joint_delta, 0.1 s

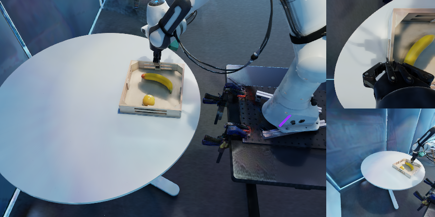R joints -25 43 -3 -109 4 151 -29, 546 -289 36, 0 1 -100, 1 100 1, 10. Camera 416 628 906, 7 -59 -80, -99 -11 0

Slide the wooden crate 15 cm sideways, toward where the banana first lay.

R502498500495497504504493
